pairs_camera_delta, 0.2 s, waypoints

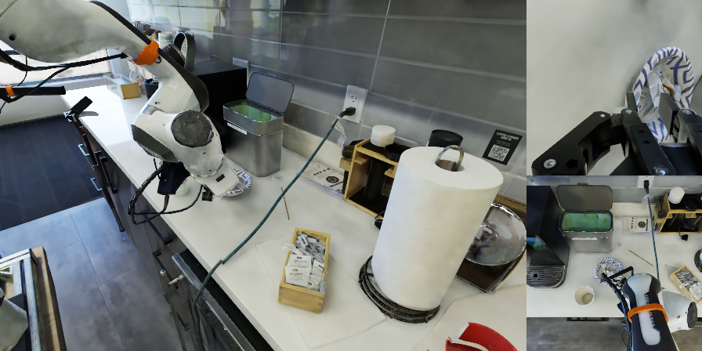R -144 28 797, -6 32 94, 6 -94 33, 28. Camera 539, 1 -85 -53

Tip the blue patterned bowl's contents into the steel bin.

position x=+14 y=-1 z=+7 rotation rx=+4.7 ry=+0.4 rz=+2.2 grip=-1
